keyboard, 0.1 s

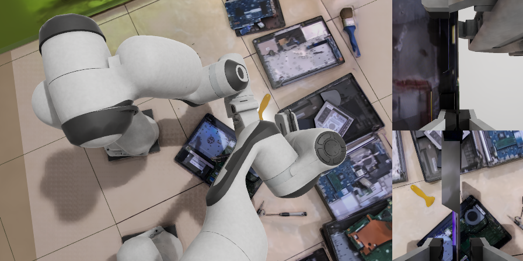R 257 829 78, -3 100 9, 20 10 -97, 26. L 159 816 67, 21 8 -97, 1 -100 -8, 3. Camera 1123, 0 99 16, 100 0 0

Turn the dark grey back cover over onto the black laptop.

R> x26 L> x3
